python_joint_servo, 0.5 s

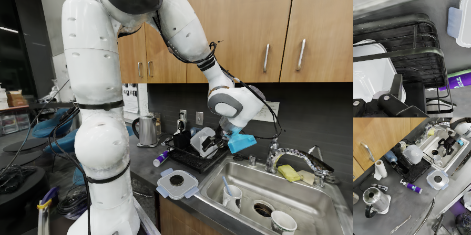R joints -18 0 -2 -142 44 126 -132, 447 -36 325, 11 56 -82, -99 17 -1, 89. Camera -97 -399 638, 65 72 -24, 74 -67 -1
arm.servo_j([-0.308, -0.007, -0.033, -2.475, 0.768, 2.195, -2.300])
arm.gripper.move(0.089)

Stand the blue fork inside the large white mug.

arm.servo_j([-0.308, -0.032, -0.042, -2.495, 0.769, 2.167, -2.296])
